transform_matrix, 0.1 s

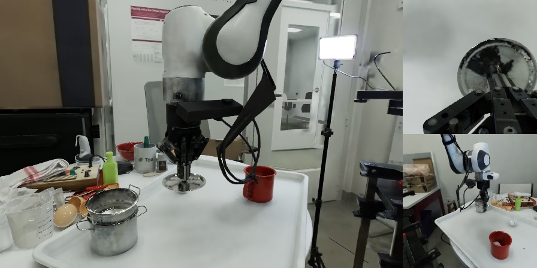R 585 18 124, 2 -3 -100, 50 86 -2, 3. Camera 345 485 323, 38 -90 -20, -92 -39 1
matrix: -0.864 0.502 0.015 0.585 0.502 0.864 -0.029 0.018 -0.028 -0.017 -0.999 0.124; gripper: 0.003

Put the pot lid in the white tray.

matrix: -0.932 0.361 0.005 0.579 0.361 0.933 -0.004 0.008 -0.006 -0.001 -1.000 0.083; gripper: 0.000
